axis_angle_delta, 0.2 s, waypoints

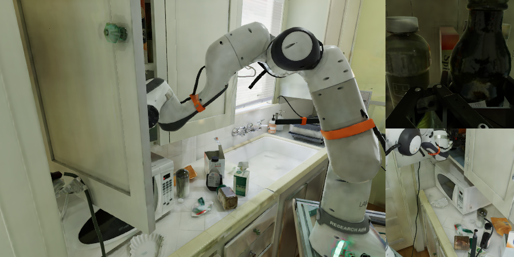R 827 -33 499, 81 -57 -10, -58 -82 -1, 63. Camera 251 682 684, 30 -91 -30, -95 -31 0

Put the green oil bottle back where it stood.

position: -0.5 0.0 1.6; rotation: -0.64 -0.09 -0.77 0.5; gripper: 2.4
